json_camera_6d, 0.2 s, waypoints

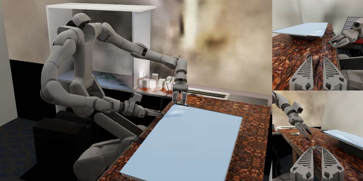R 149 144 1847, 94 20 28, 25 18 -95, 34. L 271 95 1938, -15 82 -56, -98 -6 17, 45. Camera 803, 0 -94 -34
{"right": {"position": [0.149, 0.144, 1.847], "rotation": [0.237, -0.964, -0.124, 0.247, 0.183, -0.952], "gripper": 0.034}, "left": {"position": [0.271, 0.095, 1.938], "rotation": [-0.105, -0.575, -0.812, -0.983, -0.063, 0.171], "gripper": 0.045}}

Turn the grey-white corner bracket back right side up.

{"right": {"position": [0.148, 0.153, 1.853], "rotation": [0.268, -0.924, -0.273, 0.205, 0.332, -0.921], "gripper": 0.032}, "left": {"position": [0.271, 0.095, 1.938], "rotation": [-0.104, -0.574, -0.812, -0.983, -0.064, 0.171], "gripper": 0.045}}
